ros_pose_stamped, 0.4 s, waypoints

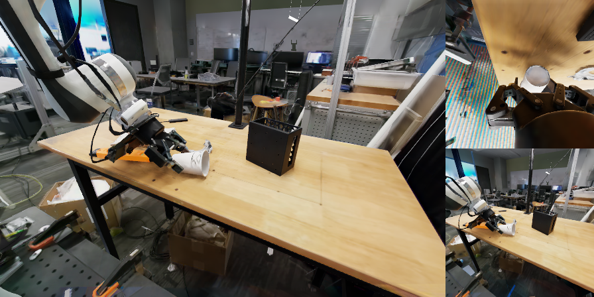R 447 -56 29, 19 -74 -64, 96 28 -4, 78. Camera 68 -374 322, 79 42 -44, 48 -88 3
pose: {position: {x: 0.4466, y: -0.0557, z: 0.0289}, orientation: {x: 0.536, y: 0.731, z: -0.267, w: 0.327}}
gripper: {position: 0.0783}

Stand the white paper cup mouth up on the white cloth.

pose: {position: {x: 0.4510, y: -0.0576, z: 0.0349}, orientation: {x: 0.540, y: 0.726, z: -0.266, w: 0.332}}
gripper: {position: 0.0876}
